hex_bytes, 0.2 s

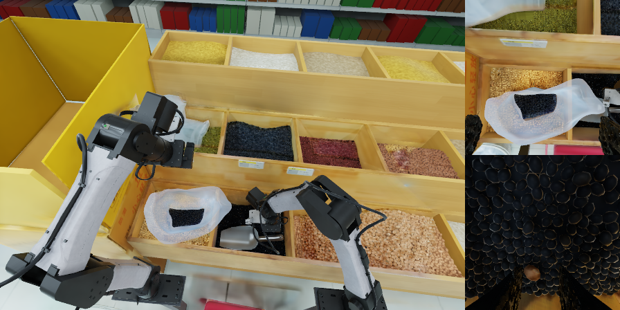R 198 907 371, 27 95 17, 7 -19 98, 31. L -154 487 384, 7 86 50, 100 -3 -9, 94. Camera 997, 2 78 63, 100 -2 0

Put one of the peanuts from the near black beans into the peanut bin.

7FE80480C800800800AB4800800800800800800000
